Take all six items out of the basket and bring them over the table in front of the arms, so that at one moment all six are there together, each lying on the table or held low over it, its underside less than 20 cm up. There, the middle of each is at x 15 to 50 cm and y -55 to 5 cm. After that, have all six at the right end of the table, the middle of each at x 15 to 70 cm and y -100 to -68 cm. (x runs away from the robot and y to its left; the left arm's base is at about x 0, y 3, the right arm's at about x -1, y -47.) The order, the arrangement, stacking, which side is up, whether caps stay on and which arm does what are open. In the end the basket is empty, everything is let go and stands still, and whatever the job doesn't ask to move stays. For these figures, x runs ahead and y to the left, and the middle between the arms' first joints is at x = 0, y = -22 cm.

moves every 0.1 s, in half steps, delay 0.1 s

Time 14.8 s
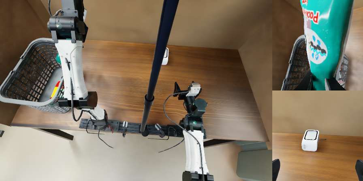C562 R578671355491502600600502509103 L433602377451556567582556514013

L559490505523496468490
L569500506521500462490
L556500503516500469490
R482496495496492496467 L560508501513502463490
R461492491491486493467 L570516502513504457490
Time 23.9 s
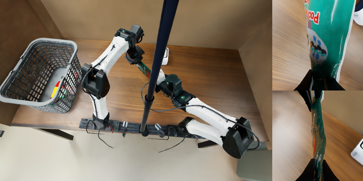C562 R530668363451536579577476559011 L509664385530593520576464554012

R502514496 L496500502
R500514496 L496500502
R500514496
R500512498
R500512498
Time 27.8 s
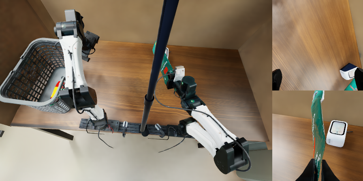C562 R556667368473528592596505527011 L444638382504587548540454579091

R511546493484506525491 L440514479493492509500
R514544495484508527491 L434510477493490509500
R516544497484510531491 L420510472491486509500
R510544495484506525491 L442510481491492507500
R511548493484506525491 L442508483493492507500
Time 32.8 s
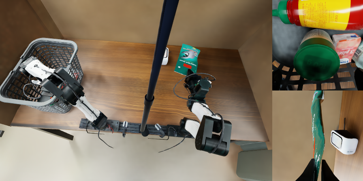C562 R588672377497512599496599488010 L387688345501600500522500598091

R495538490490498505491
R495526492492498503491
R498514496
hold
hold
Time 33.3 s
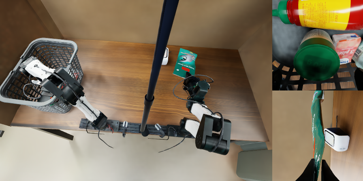C562 R587677376496517599494598483010 L387688345501600500522500598091

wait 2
L508526495
L513546493
L513544491
L506530496
L500524500
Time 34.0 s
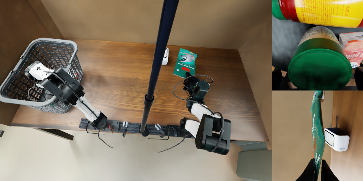C562 R587677376496517599494598483010 L390697344504600498522501598091

L500524500
L500520500
L498510502
L496508502
L494510504
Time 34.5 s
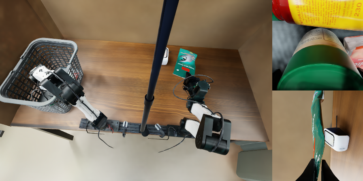C562 R587677376496517598494598483010 L390701343503600499522501598091

L494510504
L494508504
L492506505
L491504507502500500460
L487502509502500500460
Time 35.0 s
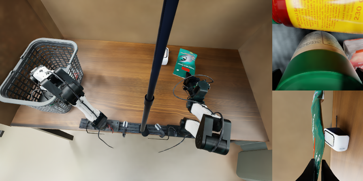C562 R587677376496517598494598483010 L390702344502600499522500598071

L487500509502500502460
L487500509502500502460
L487500509502500502460
L487500509502500502460
L487500509
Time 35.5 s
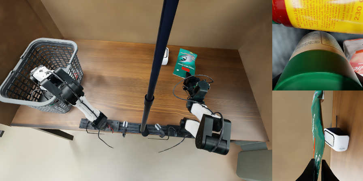C562 R587677376496517598494598483010 L390703344502600499522500598066

L487500509
L489500507
L490500505
L494500504
L496500502
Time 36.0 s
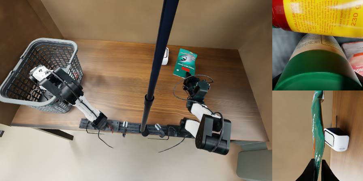C562 R587677376496517598494598483010 L389703344502600500522500598066

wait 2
L493462507
L487424511502502502490
L484380521511508511490
L480356530520514520490
L485344535526520528490
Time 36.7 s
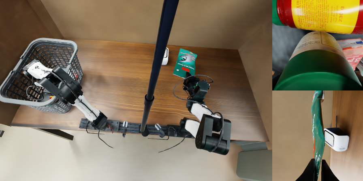C562 R587678376496517598494598483010 L385691347501600501523499597066

L491328539533526531490
L499324542535530533490
L506326544535532533490
L524332546533536533490
L542334547531538534490
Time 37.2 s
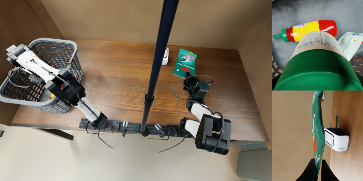C562 R587678376496517598494598483010 L381665353485597517536489593066

L572340546531542534490
L590346545531544534490
L614360541527546530490
L625372538524548528490
L623398528522542522490
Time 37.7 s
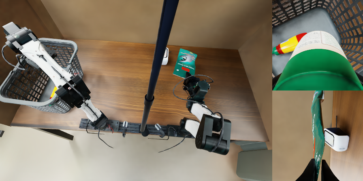C562 R587678376496517598494598483010 L392639363474589538561485578066

L610418517520538518490
L603430510515532515490
L580444502513524511490
L580446500513524511490
L584446497513526513490
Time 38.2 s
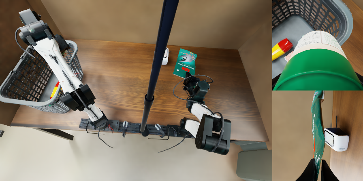C562 R587678376496517598494598483010 L410628370476583550577485561066

L598442500515530515490
L578446492513522513490
L575448488513522511490
L577452490513522511490
L592454493513528511490
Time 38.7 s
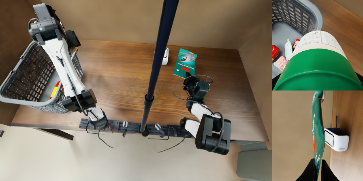C562 R587677376496517598494598483010 L427623375484579559589486543066

L571458486513520509490
L569458482513518509490
L575458484513520507490
L589458487515526507490
L565464481512518505490
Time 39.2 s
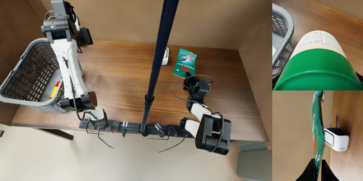C562 R587677376496517598494598483010 L441620378492577563596488527066

L562468479512518505490
L569470480512520505490
L585470481512526505490
L559472479512518503490
L557478479510518501490
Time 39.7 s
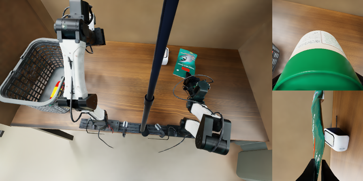C562 R587677376496517598494598483010 L457618379502576565599490508066

L562484479508520501490
L581492479506526502490
L559494479506518502490
L556508477502518504490
L560516475498520504490
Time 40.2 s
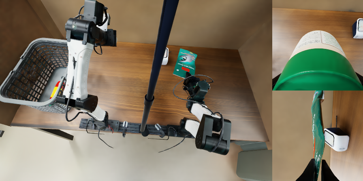C562 R587677376496517598494598483010 L472619379513575565599491490066

L572520472498524504490
L552512474500518502490
L548522472496516504490
L552528472494518504490
L564538469492522505490
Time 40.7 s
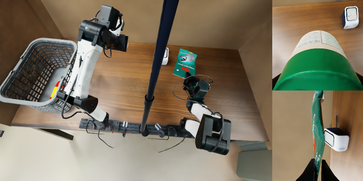C562 R587677376496517598494598483010 L485624377521577560597493476066

L546530474494516504490
L542538473492516505490
L546546472491516507490
L553558466487520509490
L540544471491516507490
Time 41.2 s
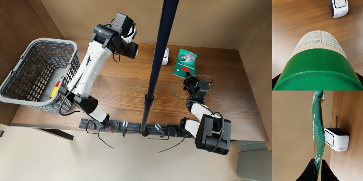C562 R587677376496517598494598483010 L498634373526583550592494461066

L536550471491514507490
L538556469489516509490
L545566460485520511490
L533550467489516509490
L531554467487516509490
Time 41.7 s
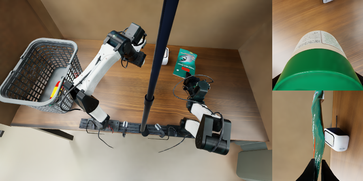C562 R587677376496517598494598483010 L507645369526588540588496452066

L531558463487516509490
L539570459485520511490
L529556464487516511490
L527556464487516511490
L531560461487518511490
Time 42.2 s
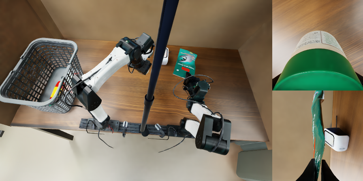C562 R587677376496517598494598483010 L513656365523592531584498445066

L537572457483520513490
L527558462485518511490
L527558462485518511490
L531558459487520511490
L536570453485522513490
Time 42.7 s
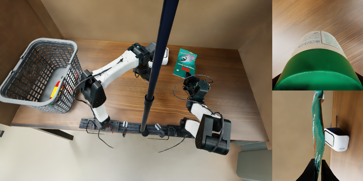C562 R587677376496517598494598483010 L520668361517596521578499438066

L527558458485518511490
L525556458485516511490
L529558460487518511490
L534570453485520513490
L525558458485518513490
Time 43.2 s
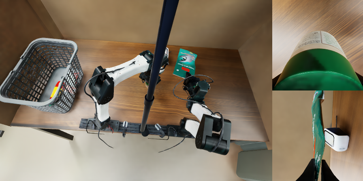C562 R587677376496517598494598483010 L527681356511599511572500430066

L521558458485516513490
L523558462487516513490
L529562460487518511490
L525550464489516509490
L516540473494510504490
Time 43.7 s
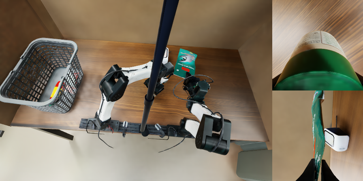C562 R587677376496517598494598483010 L533696351500600502565501424066

L510532479496508500490
L502530480496506500490
L492534477494506504490
L492532475494506504490
L494526476494506504490
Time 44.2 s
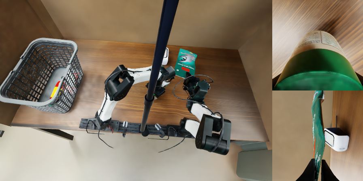C562 R587677376496517598494598483010 L536703351501600502564501423066

L494520476494506504490
L494520476494506504490
L492520477494506504490
L492520477494506502490
L492514477496506502490
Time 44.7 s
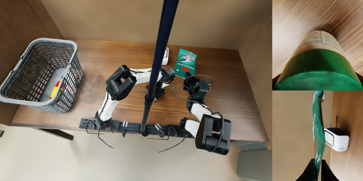C562 R587677376496517598494598483010 L536707350500600501563501423066

L492508477496506502490
L492504477496504502490
L492502479496504502490
L492502479496504502490
L492502479496504502490
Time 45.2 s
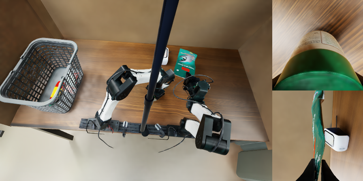C562 R587677376496517598494598483010 L536708350500600501563501422066

L492500481496504502490
L492500481496504502490
L493500485
L495500490
L496500494
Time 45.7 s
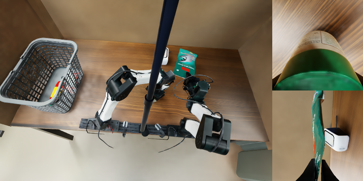C562 R587677376496517598494598483010 L536708348499600501562501421066

L496500494
L498498496498500500523
L498498496498500500523
L502496498498500500519
L507488509
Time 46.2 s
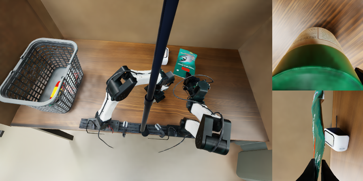C562 R587677376496517598494598483010 L535709347498600498561500421088

L511450515
L518412521
L519374535511494483500
L507358542516492471500
L477348542519486458500
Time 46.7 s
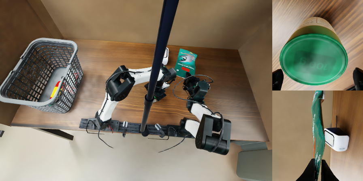C562 R587678376496517598494598483010 L533699345496600495561499421088

L460340551524480450500
L438348547524478450500
L431366542520478454500
L421388541519474460473
L413398543517470464473
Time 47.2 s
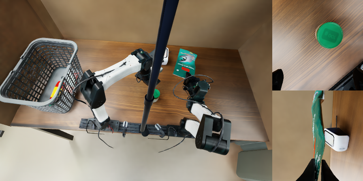C562 R587678376496517598494598483010 L522670352525596509569488429081

L415416539516468471486
L423432534514468477500
L428448530511470481500
L426454530509468485500
L422456530507466485500
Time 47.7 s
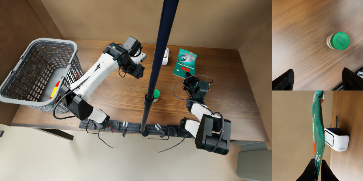C562 R587678376496517598494598483010 L505656358538589524580481444061

L428460526507468487500
L426460526507466487500
L424462526507464489500
L430466524507466489500
L430464524507464489500
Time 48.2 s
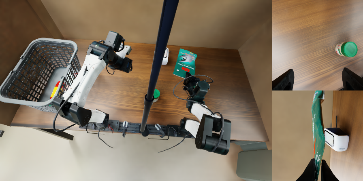C562 R587678376496517598494598483010 L489649364538585536590476463061

L424462526507460489500
L432466524507464491500
L430462526509462491500
L424456526511460491500
L432456524511464491500
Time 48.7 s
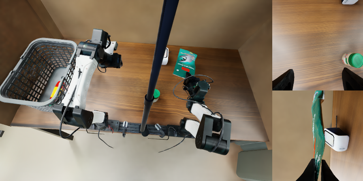C562 R587678376496517598494598483010 L477648367533584544594472482061

L430452524513462493500
L424450526513460493500
L430452524513462493500
L426452526513462493500
L420454529513460493500
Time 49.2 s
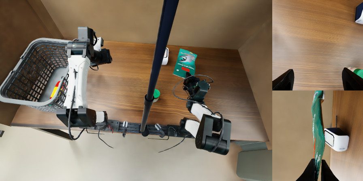C562 R587678376496517598494598483010 L463645371524582552595469504061

L426456530514462495500
L422460532512462495500
L415460537512460495500
L415458535512462495500
L415460535514464495500
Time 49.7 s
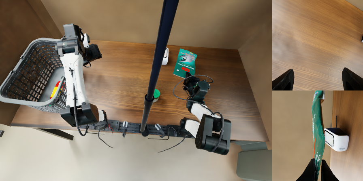C562 R587678376496517598494598483010 L449641375514580559590465525061

L411458535514462497500
L406458534514462497500
L404458534512462497500
L400460532512462497500
L398460534514464497500
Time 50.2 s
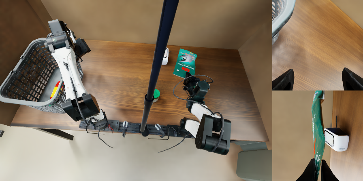C562 R587678376496517598494598483010 L433638380504578563582461543061

L422466526512472499500
L424468524510472499500
L416466525510472501500
L398466528510468501500
L416472523510474501500
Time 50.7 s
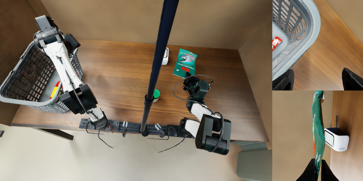C562 R587678376496517598494598483010 L419636385495576565573458555061

L413476521508474501500
L407476520506474502500
L395478523504470504500
L417484515502476502500
L416496509498478502500
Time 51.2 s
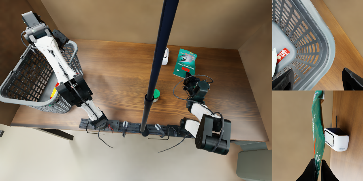C562 R587678376496517598494598483010 L403636390488576564564456563061

L406502508494478504500
L394510509490476505500
L414510505491480507500
L424524498485486507500
L431536490477490510500
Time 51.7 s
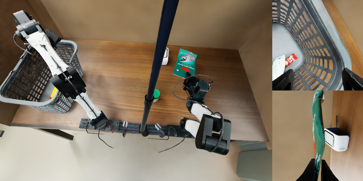C562 R587678376496517598494598483010 L392641393486580558558459571061

L427544490475492510500
L442560483469500511500
L458568477465506511500
L468548477473506512500
L474552476473510510500
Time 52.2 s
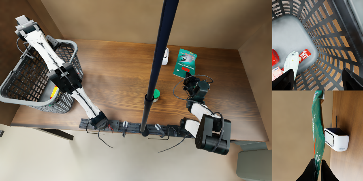C562 R587678376496517598494598483010 L386654391489590541560473575061

L482560475470512506500
L486568475468512505500
L485552483474508506500
L487544485478508506500
L487538485480508506500
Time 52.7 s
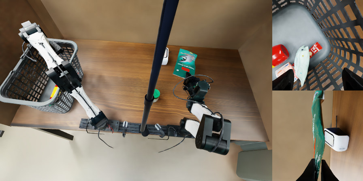C562 R587678376496517598494598483010 L387662388492595530565482573061

L487540485480506504500
L487538487482506503500
L485534489484504503500
L487530489484504505500
L485530489484504505500
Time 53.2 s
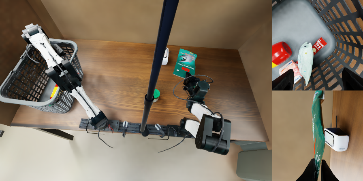C562 R587678376496517598494598483010 L388667387494597524569487571061

L487530489484504503500
L485528489486502503500
L483522491488500505500
L483516493490500505500
L483514493493500507500
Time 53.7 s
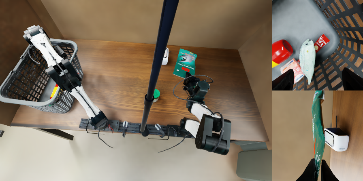C562 R587678376496517598494598483010 L388669386496598520571489569061

L482514495493498507500
L482510495495498506500
L480506498496498506500
L482506499496498506500
L484504501
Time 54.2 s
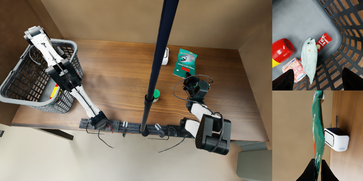C562 R587678376496517598494598483010 L388671385495599516572492569061

L488498501
L492492503
L494490502
L496492502
hold
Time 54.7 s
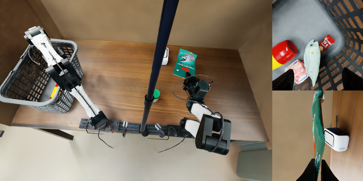C562 R587678376496517598494598483010 L387671385493599516572494570061

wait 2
L505526494490508495500
L511550489481514491500
L515562485477516490500
L517562483475514490500
L518558480477512488500
